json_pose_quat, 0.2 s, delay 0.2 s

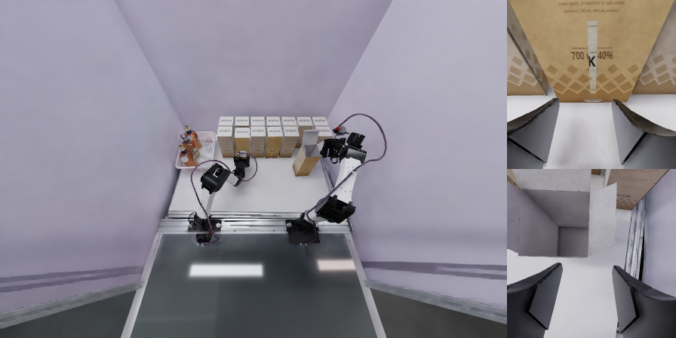R 351 -424 313, 79 5 -62, 8 -100 2, 58. L 486 86 59, 99 0 -11, 0 -100 -1, 61. Camera -165 11 956, 53 -1 -85, 0 -100 1
{"right": {"position": [0.351, -0.424, 0.313], "rotation": [0.007, -0.898, -0.039, -0.438], "gripper": 0.058}, "left": {"position": [0.486, 0.086, 0.059], "rotation": [0.002, -0.744, 0.004, -0.668], "gripper": 0.061}}

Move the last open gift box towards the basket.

{"right": {"position": [0.346, -0.435, 0.305], "rotation": [0.026, -0.908, -0.039, -0.416], "gripper": 0.063}, "left": {"position": [0.485, 0.088, 0.056], "rotation": [0.006, -0.744, 0.004, -0.668], "gripper": 0.062}}
